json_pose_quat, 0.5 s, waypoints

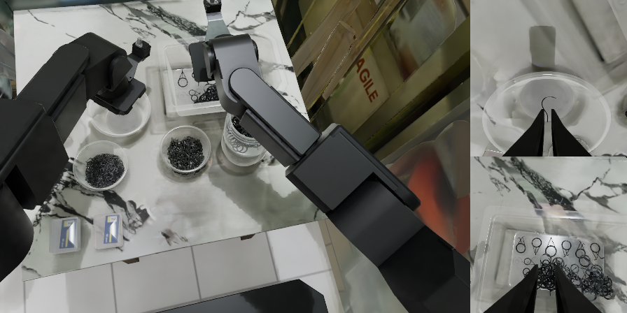R 627 -32 113, 55 1 -84, 4 -100 1, 19. L 591 158 40, 0 -1 -100, -67 -75 1, 8. Camera 215 79 718, 32 -17 -93, -21 -97 10
{"right": {"position": [0.627, -0.032, 0.113], "rotation": [0.001, -0.958, -0.019, -0.285], "gripper": 0.019}, "left": {"position": [0.591, 0.158, 0.040], "rotation": [0.006, 0.934, -0.356, 0.000], "gripper": 0.008}}

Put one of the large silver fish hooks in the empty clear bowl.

{"right": {"rotation": [0.001, -0.958, -0.021, -0.285], "gripper": 0.018}, "left": {"position": [0.592, 0.162, 0.034], "rotation": [0.002, 0.935, -0.354, -0.001], "gripper": 0.002}}
